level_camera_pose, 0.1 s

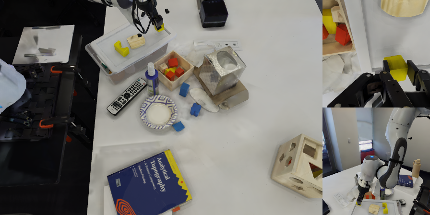R -26 620 694, 23 96 16, -54 -1 84, 32. Camera 783, -1 90 44, 100 1 0
R494655424523596516446499584032

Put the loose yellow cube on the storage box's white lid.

R493657423524596515447500585000
